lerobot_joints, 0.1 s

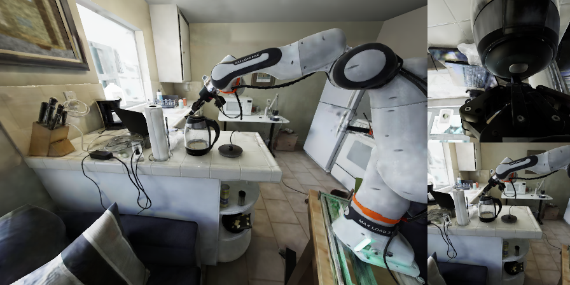R joints -6 22 3 -88 22 147 -34, 819 -19 235, 63 19 -76, -27 96 1, 0. Camera 318 587 407, 46 -79 -42, -86 -51 2
{"j1.pos": -5.5, "j2.pos": 22.4, "j3.pos": 2.7, "j4.pos": -87.7, "j5.pos": 21.8, "j6.pos": 147.4, "j7.pos": -33.9, "grip.pos": 0}

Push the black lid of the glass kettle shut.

{"j1.pos": -4.6, "j2.pos": 22.3, "j3.pos": 2.0, "j4.pos": -88.2, "j5.pos": 20.0, "j6.pos": 147.7, "j7.pos": -31.9, "grip.pos": 0}
